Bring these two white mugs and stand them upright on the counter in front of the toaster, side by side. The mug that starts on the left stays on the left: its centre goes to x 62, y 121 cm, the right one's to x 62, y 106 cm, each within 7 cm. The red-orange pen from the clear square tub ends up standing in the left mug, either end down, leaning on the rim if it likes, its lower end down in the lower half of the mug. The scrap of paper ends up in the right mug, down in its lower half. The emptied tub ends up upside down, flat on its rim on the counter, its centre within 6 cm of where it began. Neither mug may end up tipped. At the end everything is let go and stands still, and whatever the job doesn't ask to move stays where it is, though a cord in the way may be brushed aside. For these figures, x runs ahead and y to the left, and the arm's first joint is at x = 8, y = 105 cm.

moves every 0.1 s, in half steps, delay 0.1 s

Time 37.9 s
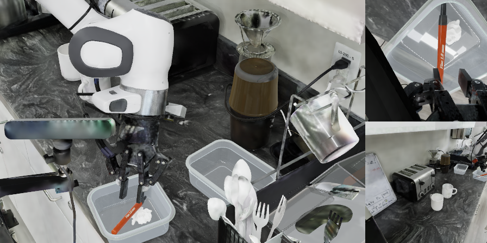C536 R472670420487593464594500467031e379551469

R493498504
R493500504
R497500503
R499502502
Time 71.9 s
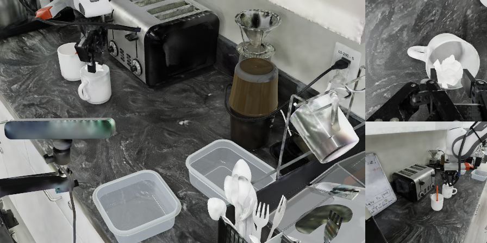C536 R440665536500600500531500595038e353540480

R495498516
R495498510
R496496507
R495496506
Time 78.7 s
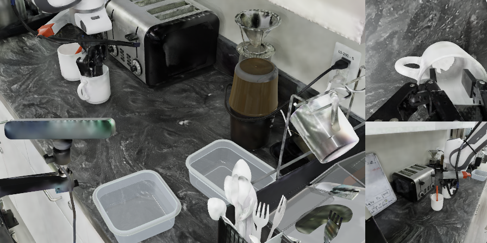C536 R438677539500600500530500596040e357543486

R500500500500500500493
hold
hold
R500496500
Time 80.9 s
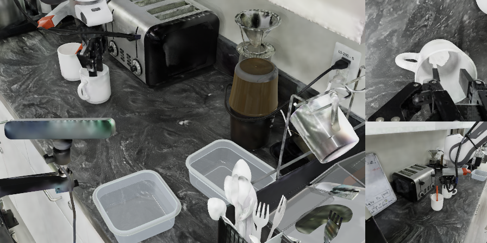C536 R439666540499600502529499596033e354541482

R506402423474484496500
R506448417471486494500
R510480409467484495500
R512494402463480495500
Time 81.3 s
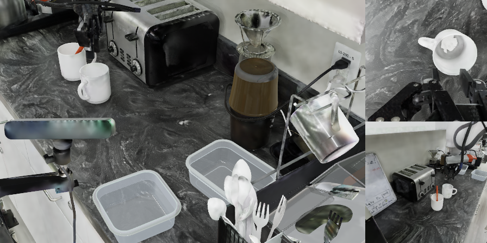C536 R440653533501600494522506597033e349538475

R511498407465480496500
R516502403465480496500
R519504398465478496500
R520508394465478494500
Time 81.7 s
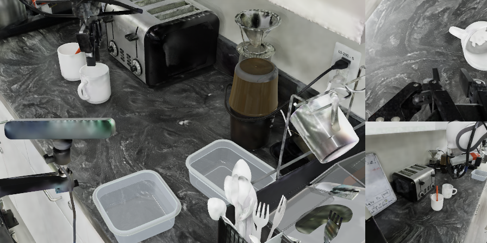C536 R442654519504597477512523597033e349537475

R521514393467478494500
R521518393467478495500
R523520392467478495500
R520516416474484496500
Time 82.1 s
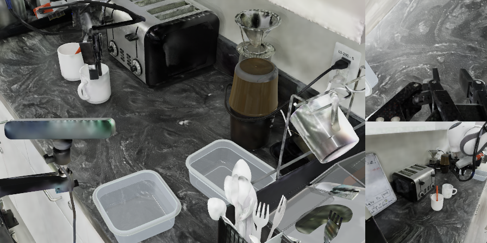C536 R445656505509593463502537593033e350537474

R523518420474484496500
R527520418473482494500
R533526408469478493500
R529526424475482495500
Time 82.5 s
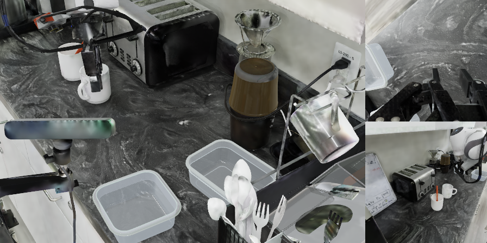C536 R448658493513587453495548588033e350537473

R531530424475482495500
R534530420473480494500
R539530410470478492500
R533526429477482494500
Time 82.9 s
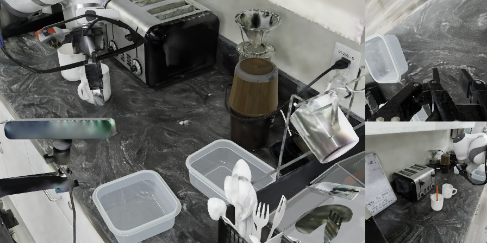C536 R451661482518581444488558581033e352538473

R532528427477484494500
R535528422475482493500
R538530411470478492500
R531528430477484492500
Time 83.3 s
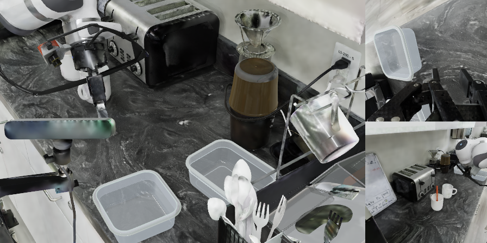C536 R454664471524574438481567572033e354539474

R530530428477484492505
R533528429476484491505
R534526427476482489500
R527524439481486491500
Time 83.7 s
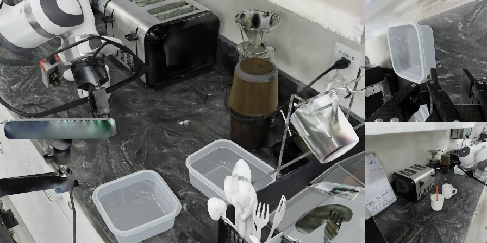C536 R457667461529568432477574564037e357540475

R525524446483488493500
R524518455485490492500
R524516461487490491500
R521516466489490491500
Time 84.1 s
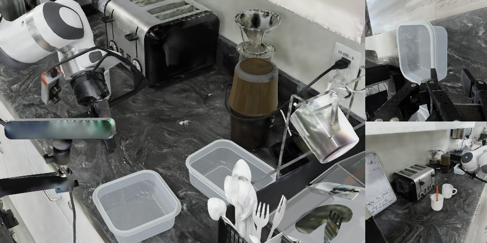C536 R459669453534561428474579555038e360542476

R520514471489492491500
R518512476491494492500
R516510478493494492500
R517510480493494492500
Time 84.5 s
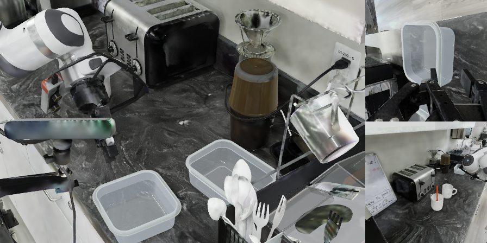C536 R460671450536558427473581552038e362542477

R518510478493494492500
R516510478493494492500
R516510483496494493500
R513508488498494492500
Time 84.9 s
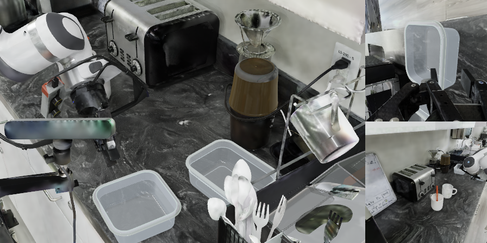C536 R461671447538556426472583549038e363543477

R512506492498496492500
R513506494498496492500
R511504495498496492500
R511504495498498492500
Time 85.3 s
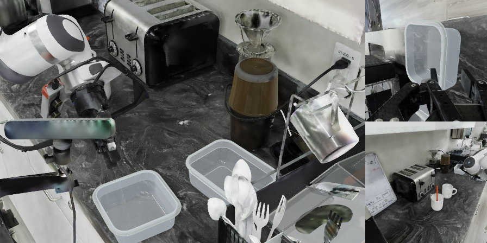C536 R462671446539555426472583548038e364543477

R509506495
R506504498
R506502500
R505498503
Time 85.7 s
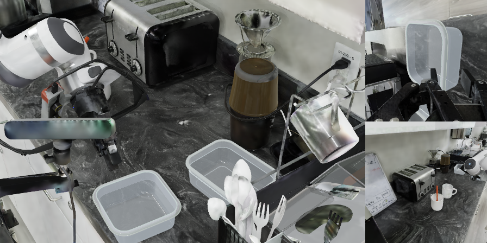C536 R462673445540554426474584548038e364544478

R506496505
R506496505
R505496503
hold
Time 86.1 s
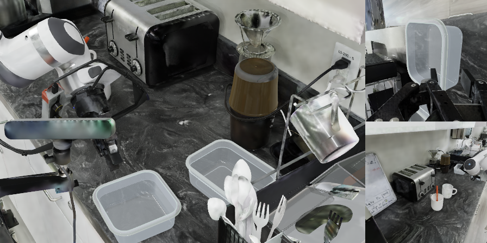C536 R463672446541554426474584548038e365544478

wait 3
R508512485
R515522468
R521530460
R524534455
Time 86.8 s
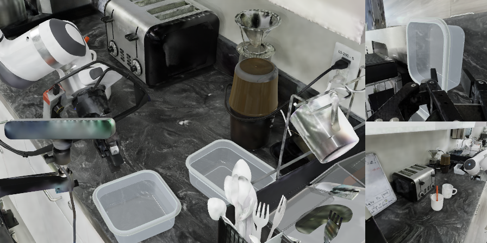C536 R464673443541553426474585547038e366545479

R522532462
R518526469
R514516483
R508510491
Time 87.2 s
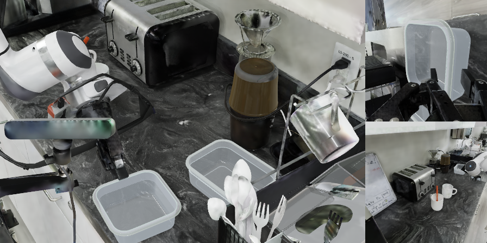C536 R466677438540553425474585546038e370548480

R505504496
hold
R501502498504498501462
R501502498504498501462
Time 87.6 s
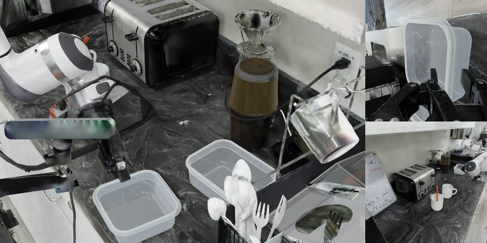C536 R467678438540553425474585546037e371548481

R499502496502500501463
R499500496502500499478
R498498501502500499489
R499498504500500500489
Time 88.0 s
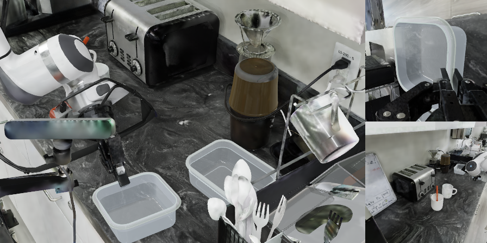C536 R467678437541554426474584547011e371548480

R497498505500500500489
R497498505
R497498503
R496498501
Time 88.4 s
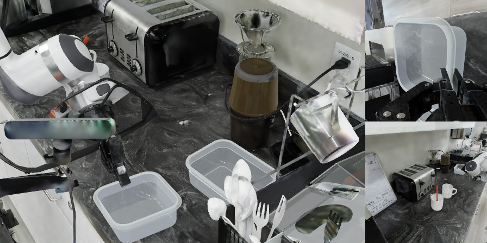C536 R468678438541554426474584547011e370548479

R496498501
R498464499497496503490
R501428496495492504490
R512388484486484510490
R520356471479476515490
R525352459475470520490
R525364451472468523490
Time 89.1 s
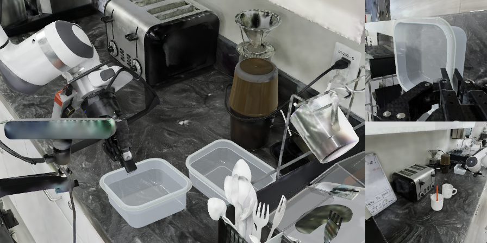C536 R473663436546549426466587537011e365544475

R509410462460458548490
R496450474449448572490
R488482489435438595490
R489494497431434603490
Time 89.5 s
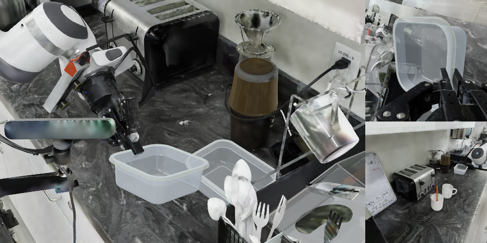C536 R475652431549547427436577507011e359540468

R491496499445448580490
R493496498444446584490
R493496498440444590490
R493494498450454574490
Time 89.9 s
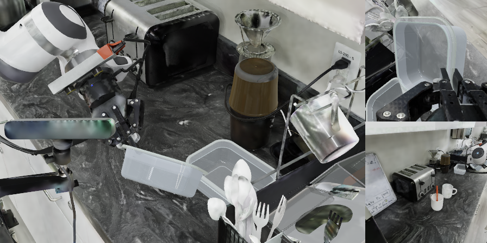C536 R475652431549547427414538466011e358539468

R493494498446448582490
R493496498442444589490
R493496498451454574490
R493496498446450582490
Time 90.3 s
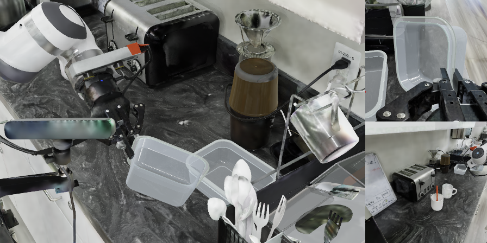C536 R475652431550547427421490440011e358539468

R493496498442446589490
R493496498451454574490
R493496498446450582490
R493496498440446590490
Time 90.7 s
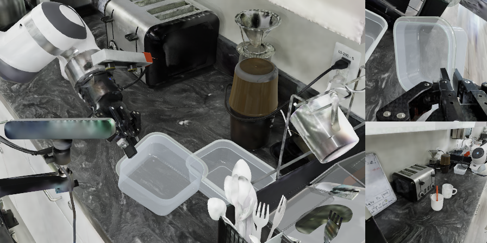C536 R475652431550547427449448432011e358539468

R493496498450456574490
R493496498448454577490
R493496498444450582490
R493496498448454577490
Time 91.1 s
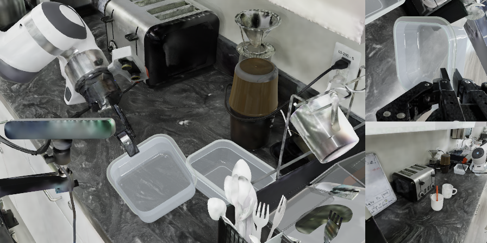C536 R475652431550547427494418443011e358539468

R493496498457462564490
R493496498473478542490
R493496496482488524490
R493496496491496513490
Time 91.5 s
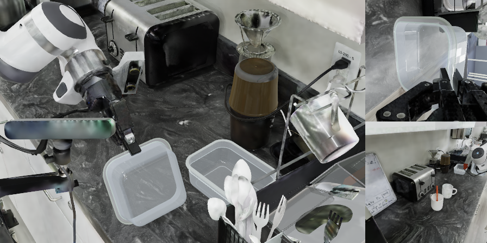C536 R475652431550547428523412458011e358539468

R493496496494500508490
R493496496495500506490
R493496496495500506490
R493496498497502505490
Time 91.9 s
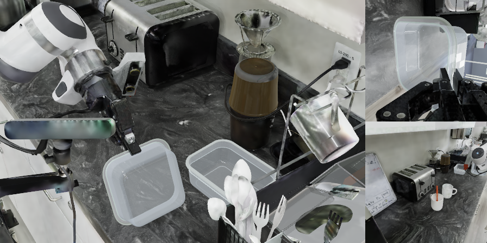C536 R475652431550547427525412460011e358539468

R494498500
R494498502
R497496503
R499496502
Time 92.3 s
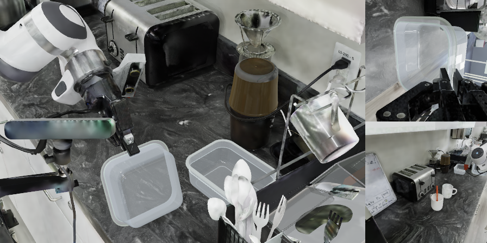C536 R474652431548547426526412461011e358539468

hold
hold
hold
hold
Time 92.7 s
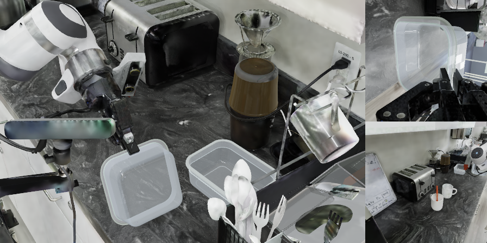C536 R474651431548547426526412461011e358539468

hold
hold
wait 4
R513512479
R528520460
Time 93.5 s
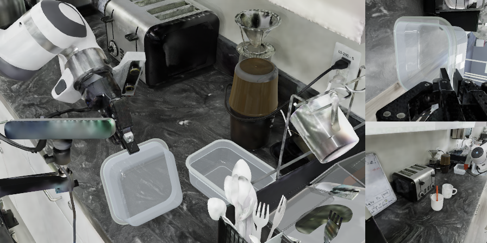C536 R474651431548547426526412461011e358539468

R532534455
R537548457
R527560487
R515570516496494499490
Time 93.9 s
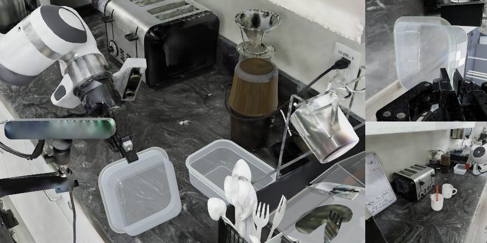C536 R474654425546549426527413459011e360540468

R504576541495494497490
R494578556496494495490
R487588559499496496490
R476606560
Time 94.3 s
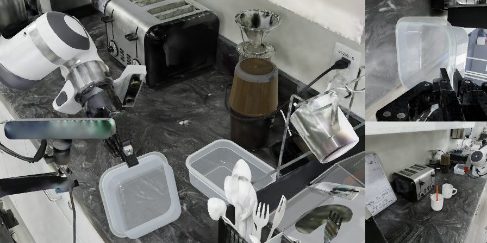C536 R473657430547547425526412461011e362542471

R473626556
R470644553505496503490
R476636537505498503490
R477638522505500503490
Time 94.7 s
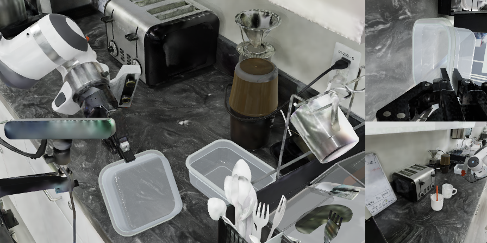C536 R469667439549546426526411462007e365544477

R487620512502500501493
R500594513502500499495
R507580515503498497495
R509564510504498499495
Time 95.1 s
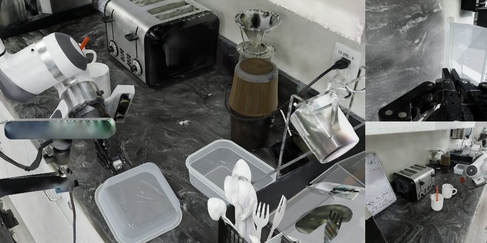C536 R466677441548546425526411462005e370548482

R508556506
R508550506504498499515
R507548504504498499515
R507548504504498499515
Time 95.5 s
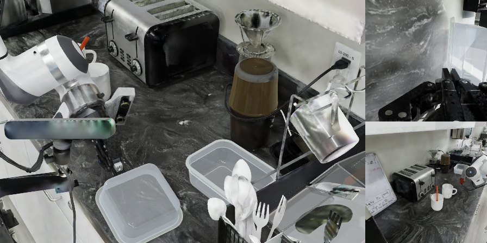C536 R466679441548547426527412462015e372550483

R509544501504498499505
R510534499
R511524496
R509512495
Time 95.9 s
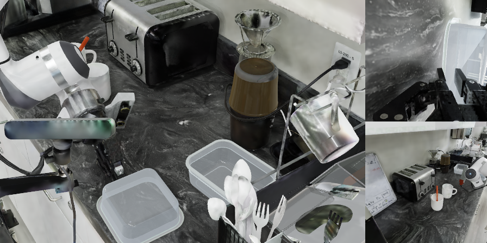C536 R466684442548548427527412461020e374552485

R505502496
R502496499
R498492501
R496494501
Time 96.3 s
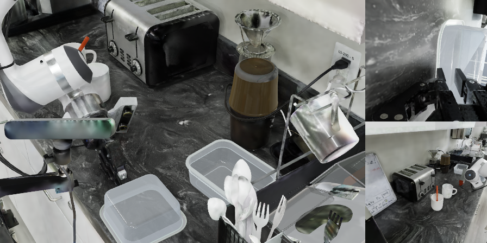C536 R468685441549547427526412461020e375553486

R486480515
R476468530
R473438534500500500524
R468410531498502501524
R464392519499504502540
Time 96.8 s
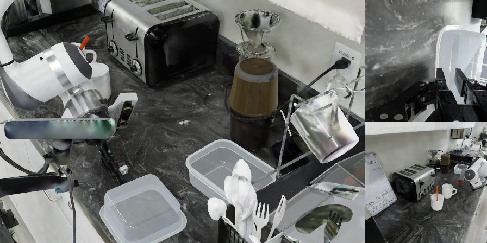C536 R469681445551547428525412461032e373551484

R460388512499504504535
R459404504500504506534
R460422498500504506522
R459450496498506507511
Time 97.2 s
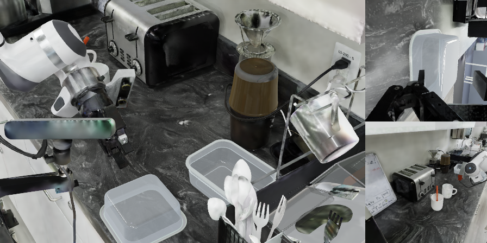C536 R468668447552546428524411461077e365545479

R463472495498506507500
R465486496496506507500
R470492497496504507500
R472492498496504507500
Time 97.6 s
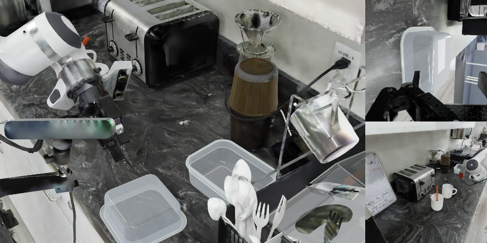C536 R467665447552547428524412460078e362542476

R472490498496504507500
R477490499497504505500
R484490501
R489492499
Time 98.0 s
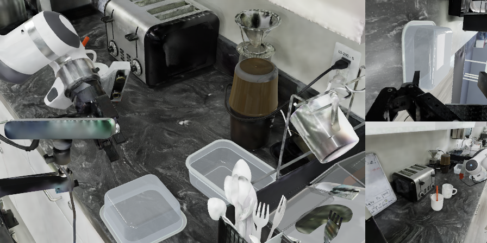C536 R464665447549546426526411462078e361542476

R495494497
hold
hold
R504502501
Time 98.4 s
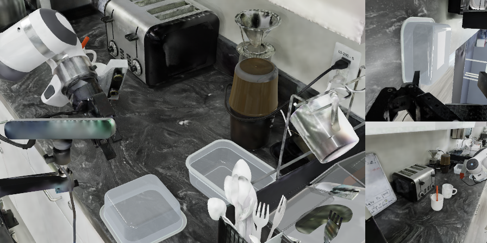C536 R463664446549547426526412461078e360541475

R504504501
R504504501
R504504501
R504504501
R504504501
R504504501
R504504501
R504504501
R504504501
R504504501
R504504501
R504504501
R504502499
R504502499
R504502499
R504502499
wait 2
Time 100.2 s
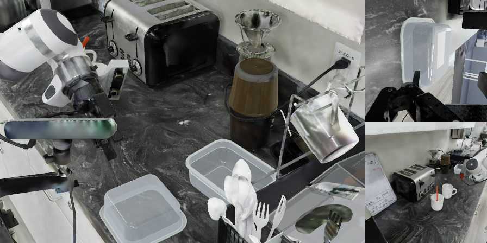C536 R464664446549547426526412461078e360541475

hold
hold
hold
hold
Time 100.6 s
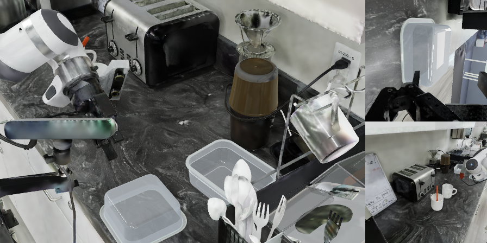C536 R464664446549547426526411461078e360541476

hold
hold
hold
hold
